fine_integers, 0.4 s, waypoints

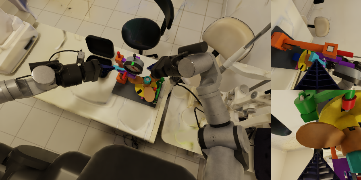R 507 40 154, 18 54 -82, -95 31 0, 0. L 431 198 207, 67 -61 -42, 31 -28 91, 0. Camera 163 0 786, 32 10 -94, 31 -95 0
50707,4002,15353,-15262,21134,4826,0,43103,19768,20696,18690,8297,5291,0

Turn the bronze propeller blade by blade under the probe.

50614,1946,14087,-15282,21171,4830,0,43182,19778,20627,18673,8288,5331,0
